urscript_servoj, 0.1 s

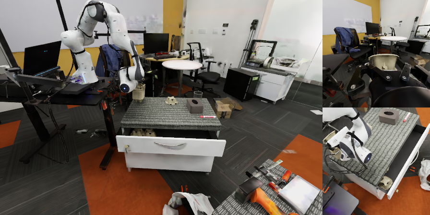R joints -11 47 -5 -126 73 93 7, 398 145 214, -4 99 -11, 100 3 -5, 88. Camera 817 -1062 598, -15 87 -47, 99 17 0
servoj([-0.1960, 0.8184, -0.0844, -2.1997, 1.2737, 1.6219, 0.1234])
rq_move(0)

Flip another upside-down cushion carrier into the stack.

servoj([-0.1999, 0.8371, -0.0892, -2.1832, 1.2653, 1.6245, 0.1198])
